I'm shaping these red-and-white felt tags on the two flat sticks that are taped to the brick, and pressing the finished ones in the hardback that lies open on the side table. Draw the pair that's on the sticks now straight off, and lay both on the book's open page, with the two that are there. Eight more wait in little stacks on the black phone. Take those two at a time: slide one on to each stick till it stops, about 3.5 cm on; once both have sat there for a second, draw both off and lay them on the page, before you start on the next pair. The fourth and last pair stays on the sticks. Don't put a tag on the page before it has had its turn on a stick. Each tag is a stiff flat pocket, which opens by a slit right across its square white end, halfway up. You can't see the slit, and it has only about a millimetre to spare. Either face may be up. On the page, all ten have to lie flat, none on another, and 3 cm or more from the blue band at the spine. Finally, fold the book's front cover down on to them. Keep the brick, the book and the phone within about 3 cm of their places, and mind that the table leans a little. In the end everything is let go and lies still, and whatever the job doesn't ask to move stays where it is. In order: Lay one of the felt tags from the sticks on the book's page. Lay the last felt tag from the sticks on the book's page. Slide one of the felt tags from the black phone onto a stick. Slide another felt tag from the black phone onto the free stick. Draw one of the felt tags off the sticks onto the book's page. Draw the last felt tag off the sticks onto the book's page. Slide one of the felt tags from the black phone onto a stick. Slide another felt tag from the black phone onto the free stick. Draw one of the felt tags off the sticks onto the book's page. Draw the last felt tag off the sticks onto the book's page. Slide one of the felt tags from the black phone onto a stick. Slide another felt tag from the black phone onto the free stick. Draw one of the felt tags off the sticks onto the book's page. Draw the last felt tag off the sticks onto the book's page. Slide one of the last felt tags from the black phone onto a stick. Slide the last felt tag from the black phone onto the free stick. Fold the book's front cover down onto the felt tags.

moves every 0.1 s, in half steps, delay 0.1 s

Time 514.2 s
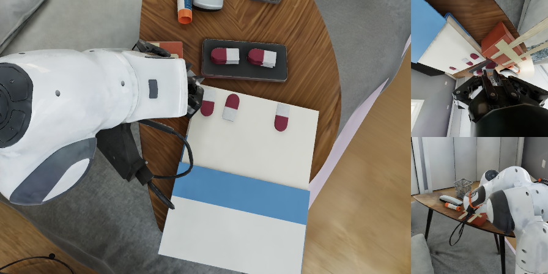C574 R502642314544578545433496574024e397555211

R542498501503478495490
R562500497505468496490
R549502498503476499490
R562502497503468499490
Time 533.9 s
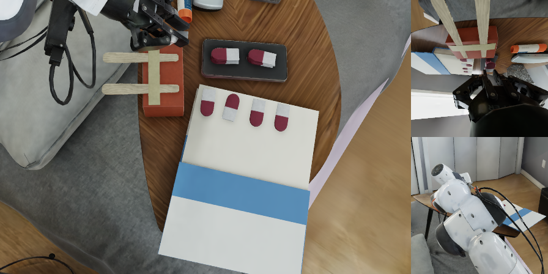C574 R495638330565576496504502600024e376570242

R392516472507492507490
R408520476506492509490
R403522477508492510490
R399524475508492510490
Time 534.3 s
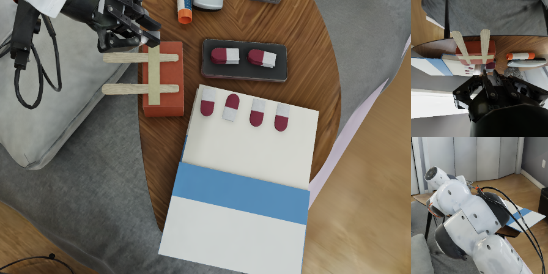C574 R485637329566575497502502600024e371566237

R389522473506492509490
R405526476507492512490
R401528476506492513490
R399530472504492512490
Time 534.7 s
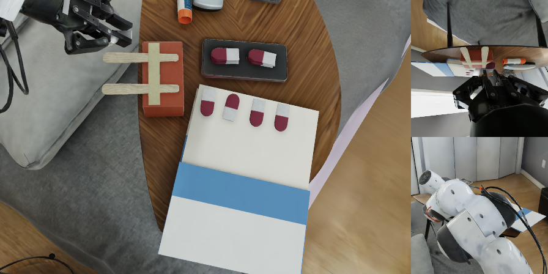C574 R474636328567574500500501600024e366562231

R393528470504492512490
R408532473503494514490
R415546473502494516490
R428554475502494516490
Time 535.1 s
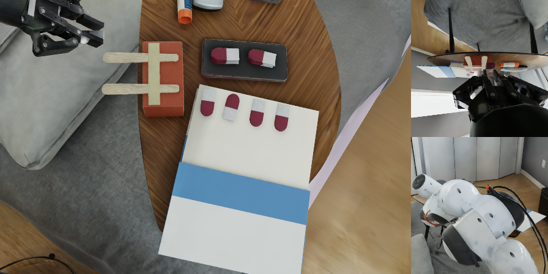C574 R463635328567574502497500600024e364558224

R435558474501496513490
R449562476501496513490
R461562479501496513490
R473560482502496511490
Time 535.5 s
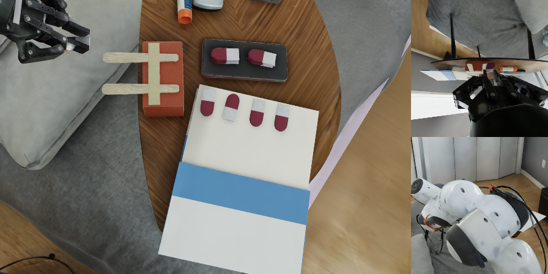C574 R457639326566575502497500600024e364557222

R477556487502496511490
R478550493503496509490
R486546496503496509490
R492542497505496508490
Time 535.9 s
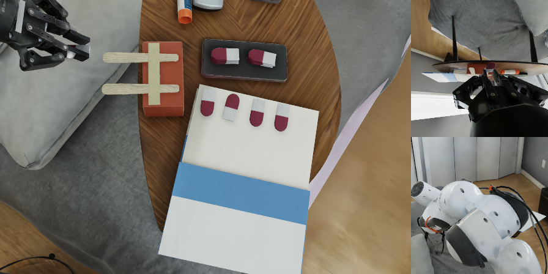C574 R457642325566575501497501600024e364557222

R497540498505496508490
R495538497505496508490
R489538498503494509490
R484536499503494509490
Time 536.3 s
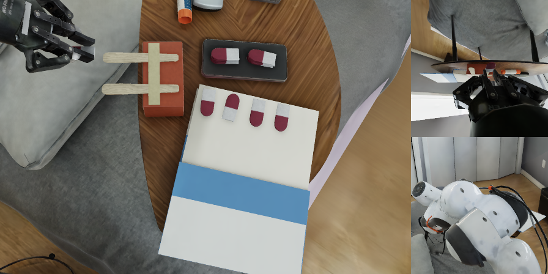C574 R459642325566575501498500600024e365557222

R481536500502494508490
R479534499502494508490
R479534499502494508490
R483530496502496508490
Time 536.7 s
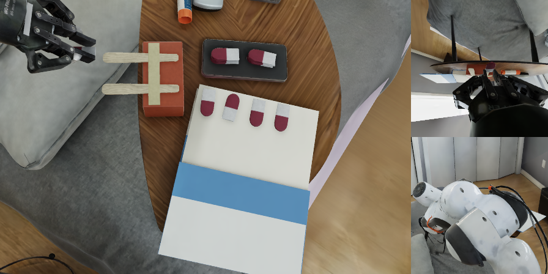C574 R459644325565576502497500600024e365557223

R486522496503496507490
R491512496503498507490
R494504498
R494498498
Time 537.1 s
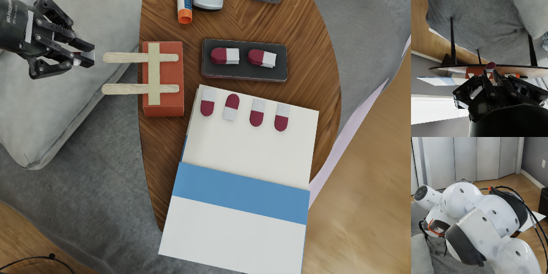C574 R458647324564577503495500600024e365557222

R496496499
R497498501
hold
hold
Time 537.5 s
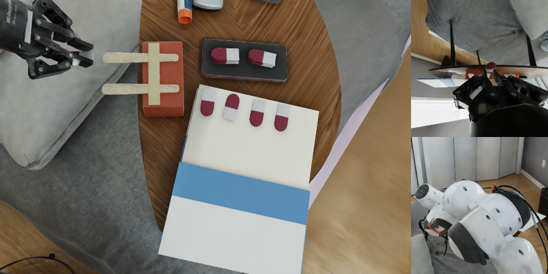C574 R457647324563578504495498600024e366556221

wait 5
R506500499
R510500499
R514502500
R519502500
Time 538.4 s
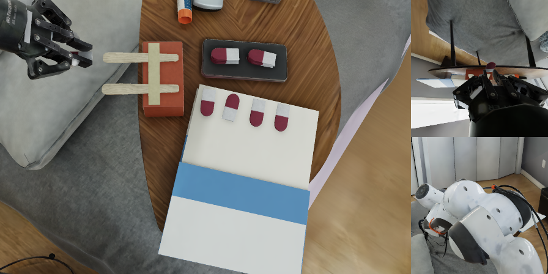C574 R457647324562578505495498600024e366556221

R523502501
R526500505
R522498507
R517496511
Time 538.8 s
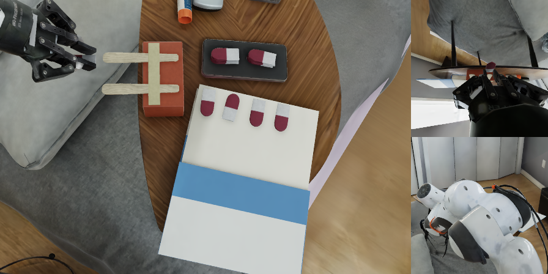C574 R458648323561579503495499600024e367556222

R514494512
R513494513
R513492513
R513492513
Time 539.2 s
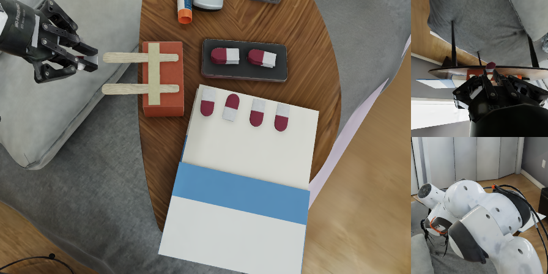C574 R459648323561579503495499600024e367557222

R512492510
R507494507
R504498505
hold
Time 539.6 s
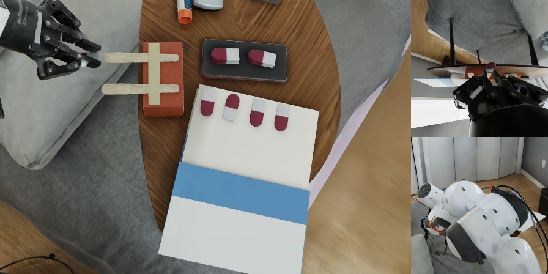C574 R460647325563578504495499600024e366557223

hold
hold
hold
hold
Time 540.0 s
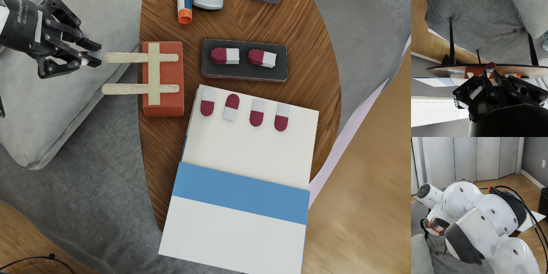C574 R461648325563577504495499600024e366558224

R501500498
R504500498
R506500499
R507500500
R507500500
R507500500
R504500501
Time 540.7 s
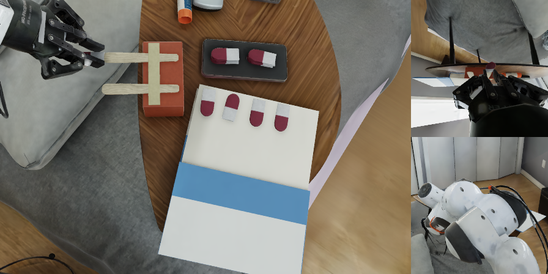C574 R462647325563578504495499600024e366558224

hold
hold
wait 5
R512500500
R521502501
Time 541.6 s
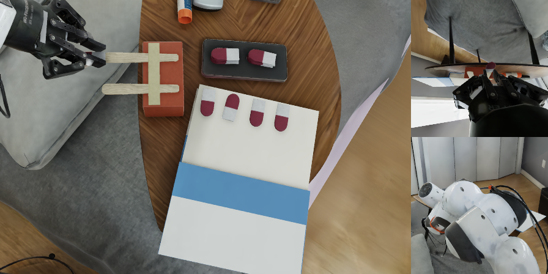C574 R462648325563578504495499600024e367558224

R521502501
R525502502
R522502503
R522500503
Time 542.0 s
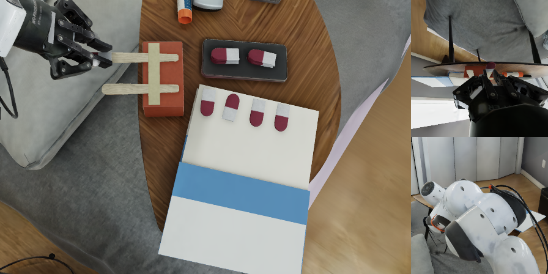C574 R465648325562578504495499600024e368558225

R515500503
R515500503
R515502503
R519502503
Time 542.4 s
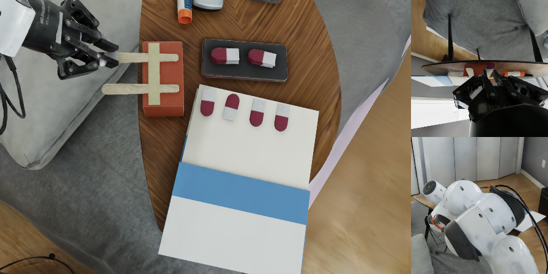C574 R468648325562578504495499600024e368559226

R518502502
R512500503
R505500503
R505500503
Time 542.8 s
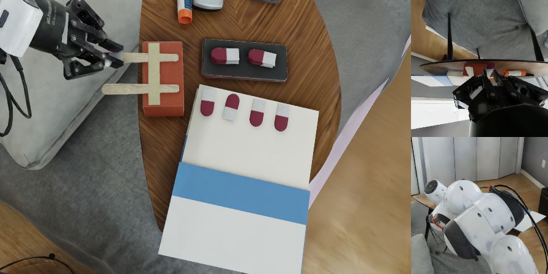C574 R470648325562578504495499600024e369559227

R505500503
R505500503
R505500503
R505500503
R505500503
R505500503
R505500503
R505500503
R505500503
R505500503
R505500503498502499516
R505500503498502499516
R505500503498502499516
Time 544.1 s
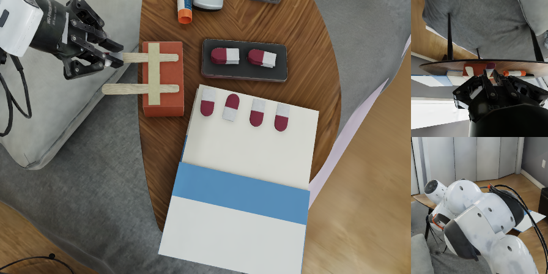C574 R470648325562578504495499600028e369559227

R503500499498502499508
hold
R498500496
R496500495
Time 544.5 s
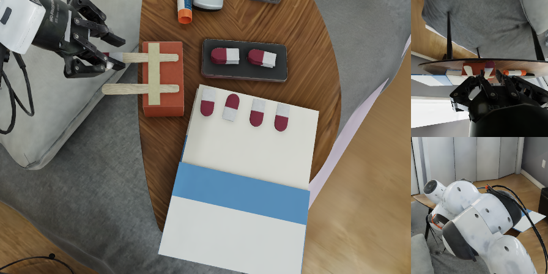C574 R471648326563578503495499600040e369560229

R496498495
R496498495
R496498495
R496498495
R498476496
R499454497
R525444502
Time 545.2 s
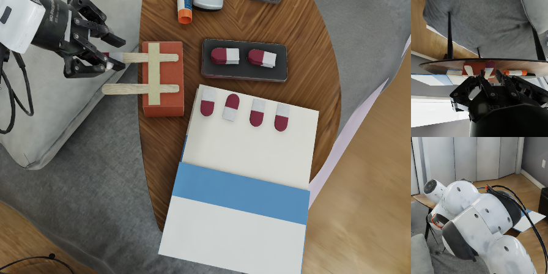C574 R471647325563578502496500600040e369560229

R552444505
R551462502
R567484503
R576500509
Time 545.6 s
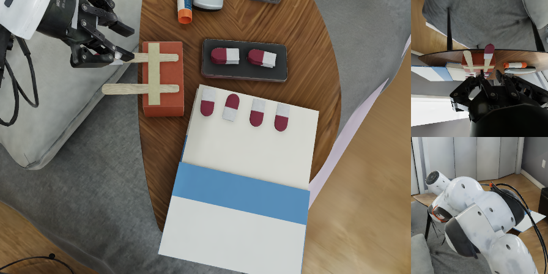C574 R477640326562578503496499600040e372560228

R587508516
R574508518
R583512523499500494500
R588514526500500493500
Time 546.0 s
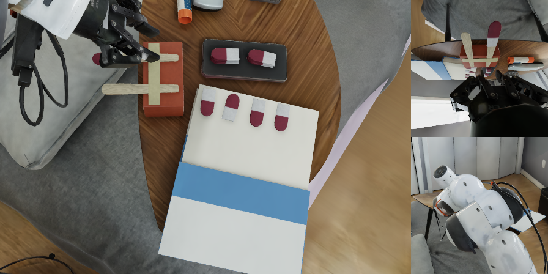C574 R487639325560580502497499600040e376562232

R599514531500498493500
R585512527500498493500
R591512526500498493500
R594512528500498493500
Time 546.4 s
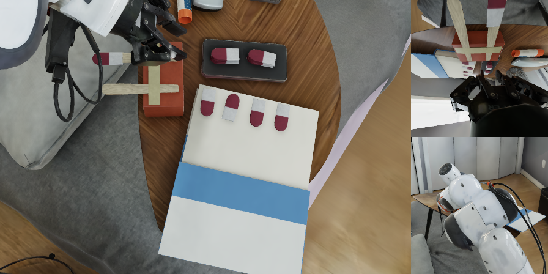C574 R498640327561579501498500600040e381566238

R600512530502498494500
R587512528
R582518525
R572522525
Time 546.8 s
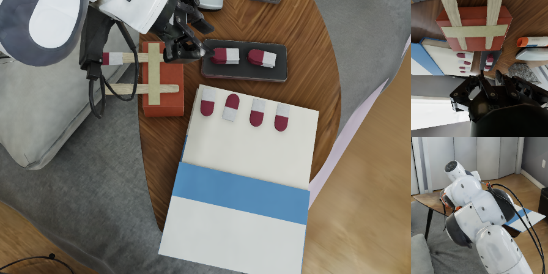C574 R509641328561579502499499600040e388571242

R563524524
R557524523
R547522519
R537524517
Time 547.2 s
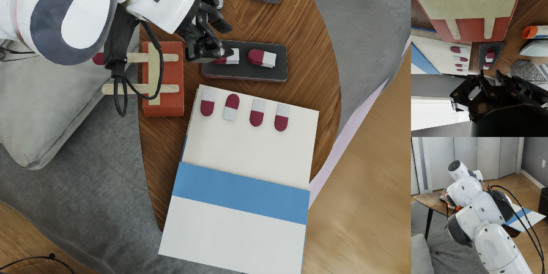C574 R517643330562579502498499600040e392576246

R526526515
R520528513
R518530512
R518530512
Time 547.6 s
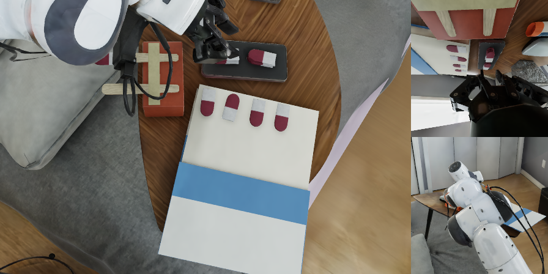C574 R519646331562579501499500600040e394578247

R521530511
R520524510
R520518510
R517512511
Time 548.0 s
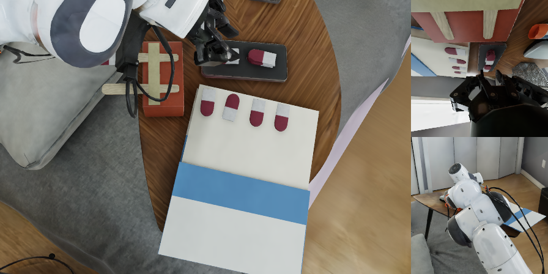C574 R519648331561579501498500600040e395579248

R517510511
R515508510
R515510510
R514510507
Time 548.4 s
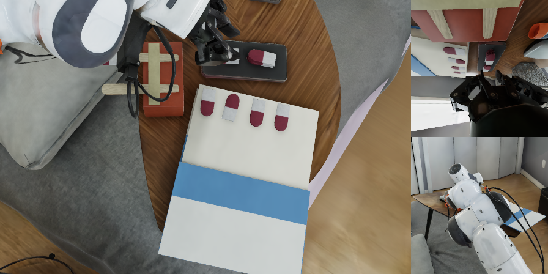C574 R520649331562579502498500600040e395580248

R511508505
R505504503
hold
R496496502
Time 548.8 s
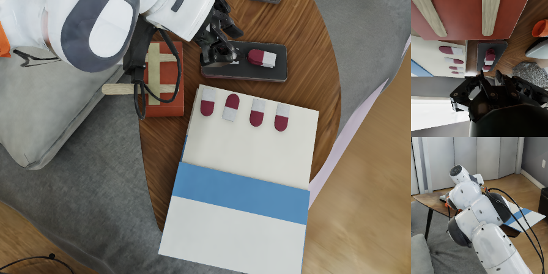C574 R522650332563578502497499600040e396581249

R497496501
hold
R498500496
R498500496
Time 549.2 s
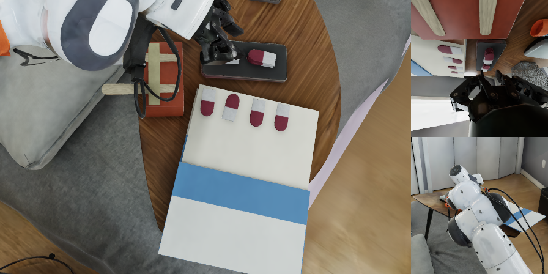C574 R522650332563577503497499600040e396581249

R498500496
R498500496
R498500496
R498500496
R498510496
R498520496
R498526496
R498526496
R498526499
R498526499
R500526500
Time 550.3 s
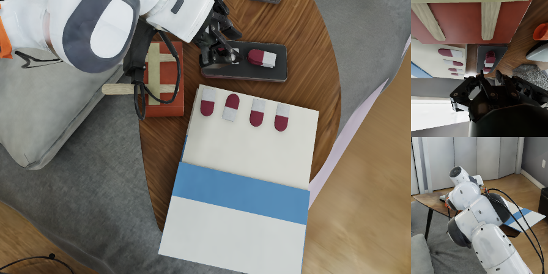C574 R521652332563578502497500600040e396582250

R500526500
R500524500
R502518501
R502514501
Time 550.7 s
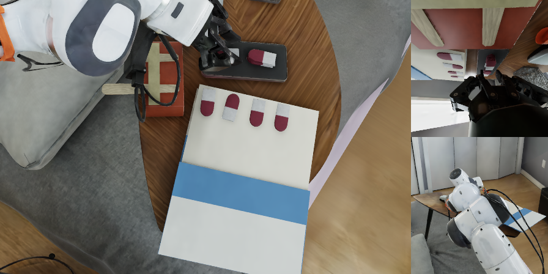C574 R521655332562578501497500600040e396582250

R502510501
R502508501
R502508501
R500508500
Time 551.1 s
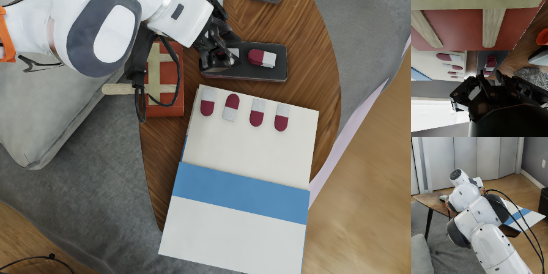C574 R521655332563578502497500600040e396583250

R500506500
R500504500
hold
hold
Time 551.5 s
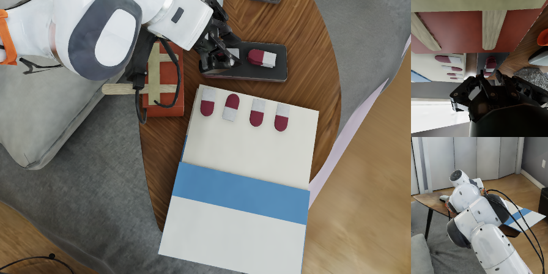C574 R521656332563578502497499600040e396583250

hold
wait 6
R500500500498500499460
R500500500498500499460
R500500500498500499464
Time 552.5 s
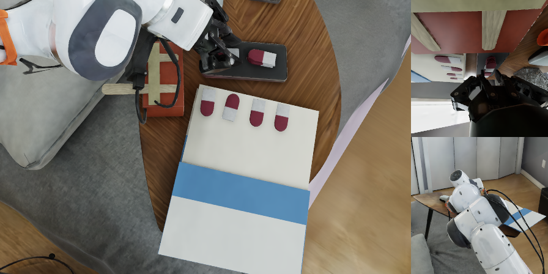C574 R521656332563578503497499600031e396583250

R500500500498500499474
R500500500498500499476
R500500500498500499476
R500500500498502499476
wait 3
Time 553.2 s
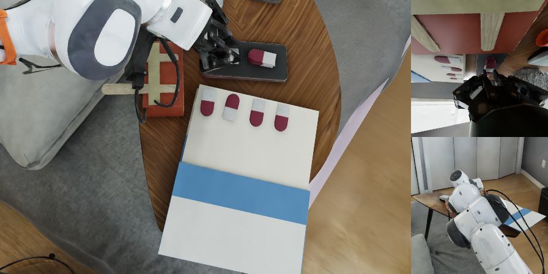C574 R521656332563578503497499600025e396583250

hold
R502484497
R504470498
R499440497
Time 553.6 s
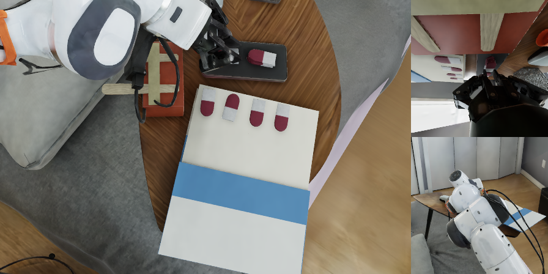C574 R521656332563577502498499600025e396583250

R494416494
R465418484499498502490
R435428474
R417446467501498506490
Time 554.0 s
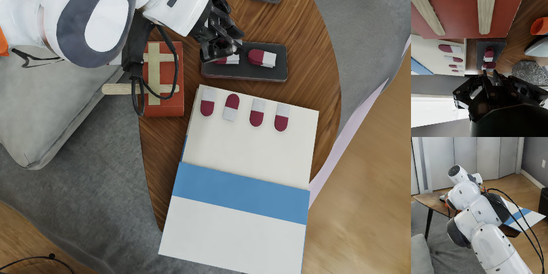C574 R521647332565576501498500600025e394580249

R396470458502498508490
R389490451501498510490
R383500445501498510490
R411506454501498510490
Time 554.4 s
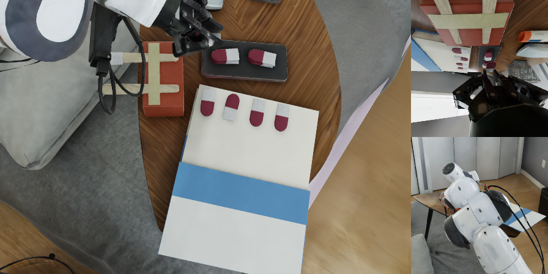C574 R510640330566575501498501600025e387573244

R410506455503498509490
R408506454503496509490
R398504452505496508490
R414504463505496510490
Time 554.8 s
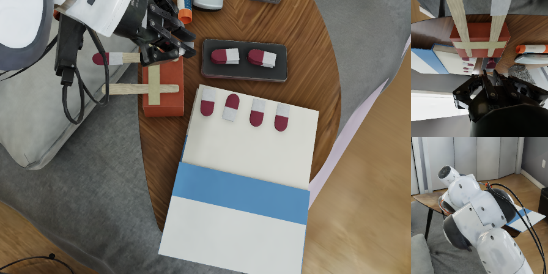C574 R499640325566575500499502600025e380566238

R410506463505494510490
R406506460505494510490
R396506454503496509490
R413510462504496512490
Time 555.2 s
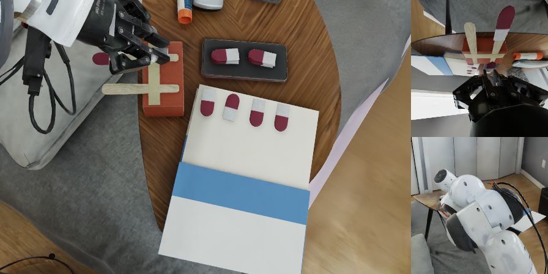C574 R487639321567574501498501600025e376560229

R408512461504496512490
R405512459504496512490
R395510455504496512490
R411514464503496514490
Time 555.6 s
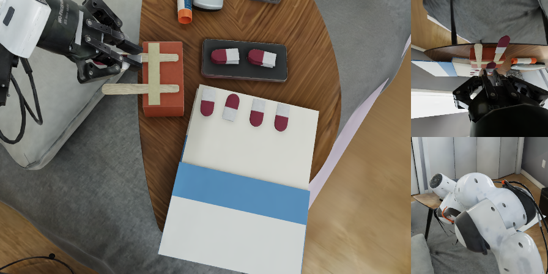C574 R476638318568573500498501600025e375555219

R406516465503494517490
R405516462503494517490
R401516461503494517490
R405530466503494517490
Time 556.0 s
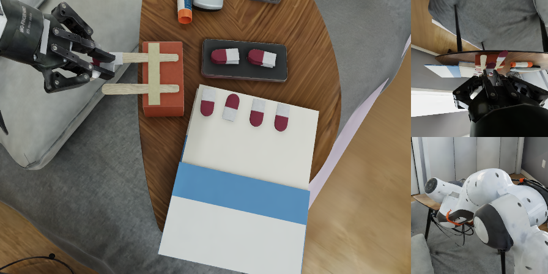C574 R468637314568573500499501600025e380552210

R415538473503492517490
R430542478503492514490
R452544483501494513490
R465542487501496510490
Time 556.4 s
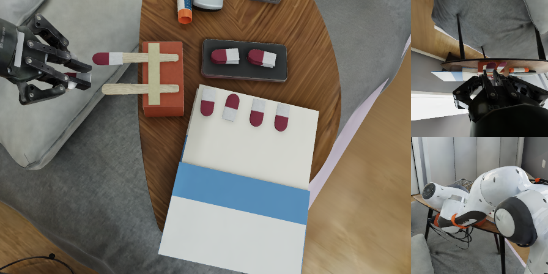C574 R458641311566575502497500600025e387550201

R477538492501496510490
R481534497502494508490
R483530501502494508490
R492526502503494507490
